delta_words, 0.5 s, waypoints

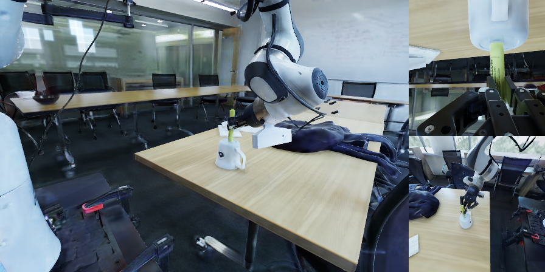R 104 197 718, -41 50 76, -88 1 -48, 17. Camera 345, 1 31 95, 100 -3 0

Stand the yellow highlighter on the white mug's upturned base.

R left 1 down 4 tipaway 0 open 46
